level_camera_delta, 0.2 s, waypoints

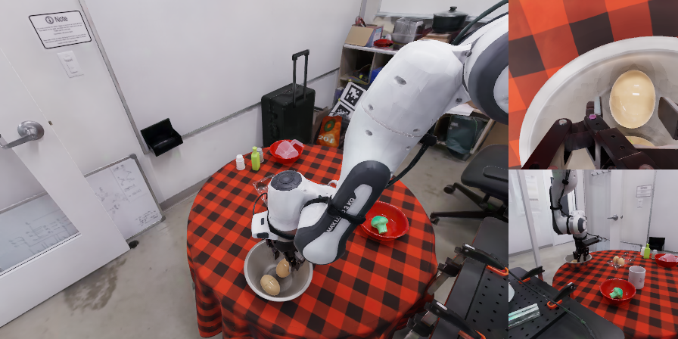R 42 715 424, -1 100 1, 69 1 -72, 58. Camera 760, -4 63 78, 100 7 0

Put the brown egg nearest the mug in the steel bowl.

R507437513499502498501
